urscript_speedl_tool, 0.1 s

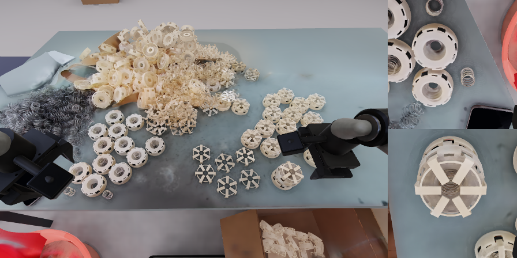R 284 405 180, -1 100 0, -2 0 100, 78. L -295 355 127, 0 100 0, -46 0 -89, 78. Camera 538, 0 82 57, 100 0 0

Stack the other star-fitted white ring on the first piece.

halt
